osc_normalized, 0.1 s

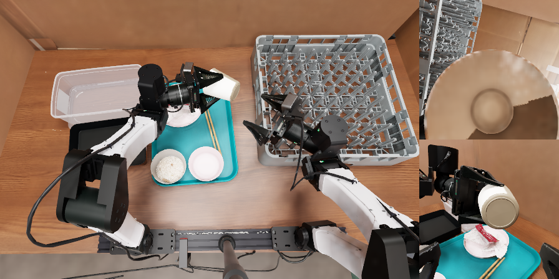R 337 -92 247, 57 82 -2, 82 -57 -4, 90. L 414 9 244, 24 -97 -7, 24 -1 97, 72. Camera 69 36 792, 33 0 -95, -2 -100 -1

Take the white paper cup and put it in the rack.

[0.000, 0.000, 0.000, 0.000, 0.000, 0.000, -1.00, -0.001, -0.001, -0.002, 0.000, 0.003, 0.003, -0.50]
